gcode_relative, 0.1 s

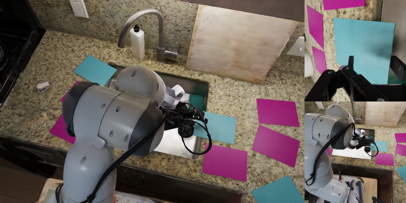R 436 -325 13, -10 -81 -57, 7 57 -82, 60. Camera -3 -165 1023, 46 5 -89, 12 -99 0

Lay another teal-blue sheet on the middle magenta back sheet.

G91 G1 X0.6 Y-1.0 Z-1.4 A0.0 B0.0 C0.0 S55.1
